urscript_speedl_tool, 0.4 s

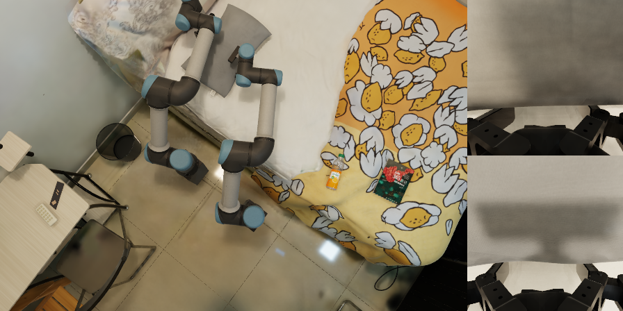R 58 1619 748, -2 99 11, 56 -9 82, 85. L -134 1606 947, 32 92 -23, -63 3 -78, 85. Camera 1558, 0 99 16, 100 0 0

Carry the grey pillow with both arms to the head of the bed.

speedl(in_tool([-0.015, -0.003, -0.005, 0.00, 0.00, 0.00]), a=5) # right
rq_move(0) # right
speedl(in_tool([-0.010, -0.001, -0.007, 0.00, 0.00, 0.00]), a=5) # left
rq_move(0) # left
